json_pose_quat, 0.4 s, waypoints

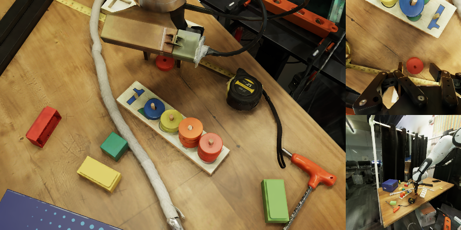R 483 -70 19, -1 0 -100, 43 -90 0, 56. Camera 763 201 546, -34 -30 -89, -66 75 0
{"arm": {"position": [0.483, -0.070, 0.019], "rotation": [0.001, 0.975, 0.222, -0.003], "gripper": 0.056}}

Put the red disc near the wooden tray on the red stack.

{"arm": {"position": [0.483, -0.068, 0.014], "rotation": [-0.001, 0.973, 0.230, -0.003]}}
